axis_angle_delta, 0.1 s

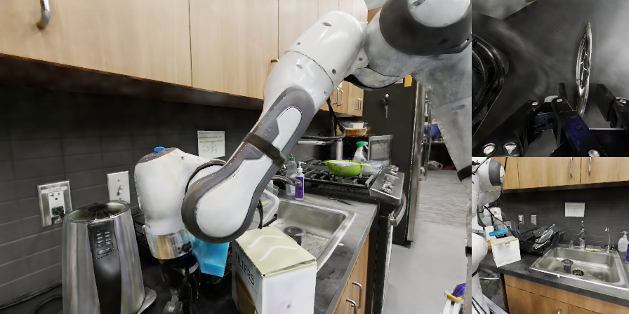R 427 327 21, 0 -16 -99, -66 74 -12, 36. Camera 51 539 401, 73 -67 -12, -68 -74 -2

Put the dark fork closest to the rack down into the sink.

position: 0.4 0.8 -0.7; rotation: 0.95 -0.29 0.12 1.0; gripper: 3.2
